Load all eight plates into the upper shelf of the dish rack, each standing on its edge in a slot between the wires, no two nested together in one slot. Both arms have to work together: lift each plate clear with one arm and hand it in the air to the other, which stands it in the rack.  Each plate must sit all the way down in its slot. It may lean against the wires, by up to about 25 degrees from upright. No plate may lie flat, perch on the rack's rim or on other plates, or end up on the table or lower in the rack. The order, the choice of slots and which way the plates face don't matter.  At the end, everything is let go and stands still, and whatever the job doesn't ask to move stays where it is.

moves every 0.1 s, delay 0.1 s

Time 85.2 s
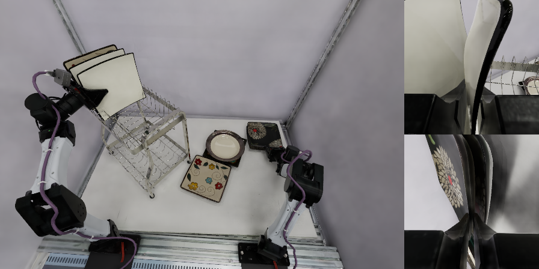C551 R600709400498550587497587450005 L411605394556485581583505444012

R500497500 L499502501
R500498500 L499502501
L500502501
L500502501
L500502501
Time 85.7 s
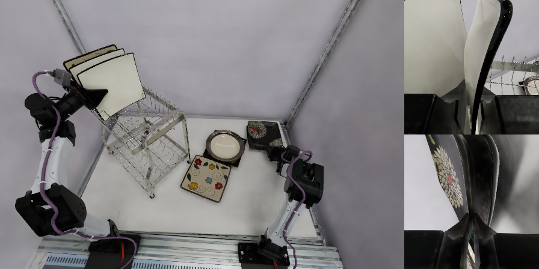C551 R600707400498549587497587451005 L411605394556486581583505444012

L500502501
L500502501
L500502501
L499502500
R500496497 L500502500499500499514
R500491494498499500495 L500502500499500499513
R500481489497499500495 L501502501499500499512
R500475485495499500495 L497504502
R500466483492499501495 L492505496
R498463483490499501495 L487506489
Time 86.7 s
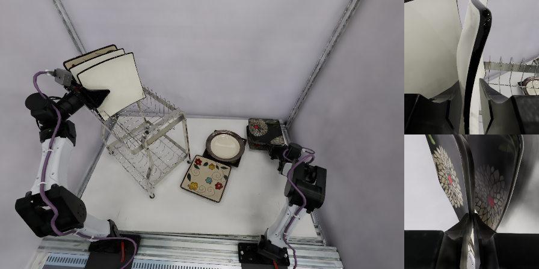C551 R599697398498548588498588452005 L412604394557485581582506443023

R493459482490497502495 L480507476
R490453484491495503495 L472509465
R483444483495492503495 L472509458
R475437481498490504495 L479508454499506499500
R467434476501487504495 L495504449496508498500
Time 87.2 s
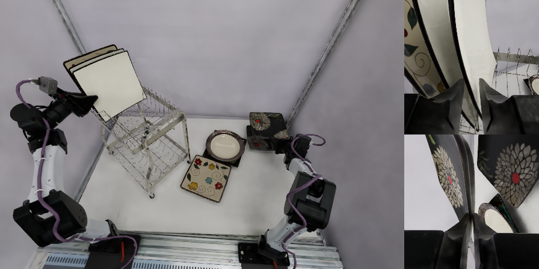C551 R595673392495550587499587450005 L398607383551484585586504449023

R464434472502486505495 L507500443493509496500
R461436468502485505495 L534493449488511490500
R457439465502484505495 L558486455485513485500
R455443461501483505495 L578483473481515478527
R454445457501483505495 L585486489477516472527
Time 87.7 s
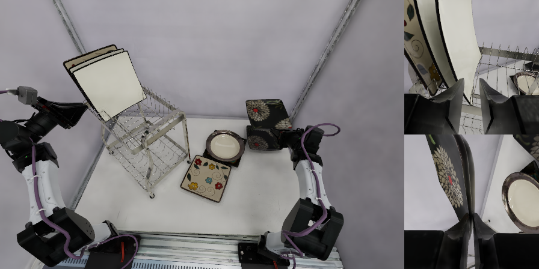C551 R584647381484541590503591459005 L409601366555485582582495443030

R454449453501483505495 L582487501474513467519
R455452450500484505495 L576489507471510466500
R455456447500484505495 L573492501468507467500
R456459445499484505495 L572490493468505470500
R457465442499484505495 L572491485468504473500
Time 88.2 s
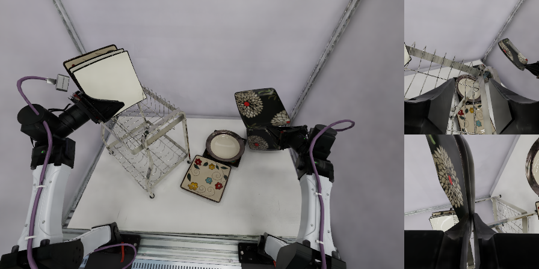C551 R568624363470531590508595470005 L444596363567488574561453437050

R457469440498484505495 L571493479468504476500
R461477443497484504495 L570498474467503479500
R465482448495485504495 L568500472467502482500
R473492461493488504495 L568506474469501486500
R479500472491490504495 L570512479470500489500
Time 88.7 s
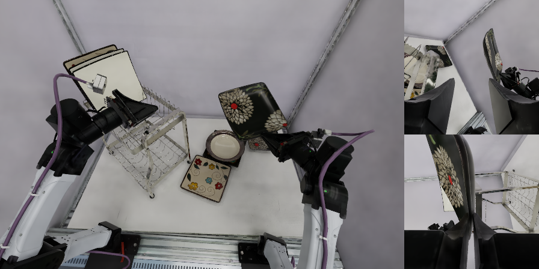C551 R553608340457521588512598482005 L475593348573499568543423453050

R487508485490493504495 L572520486473498493500
R492511494489495504495 L573522489476498495500
R497512503489496504495 L566518489482497496500
R499512507489497503495 L559513487486496496500
R500512509490497503495 L545505487491497495500
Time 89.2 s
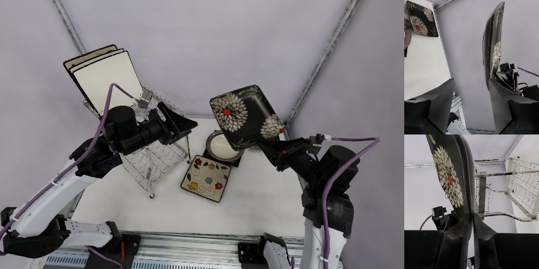C551 R549607333453521585512598482005 L503605339574519564544414475050

R500511509490497503495 L535498487493497494500
R500510510491498503495 L522494491495498494500
R500511510491498503495 L517491493497499494500
R500510508492498503495 L512490494498500494500
R501509506493498502495 L511491494498502495500
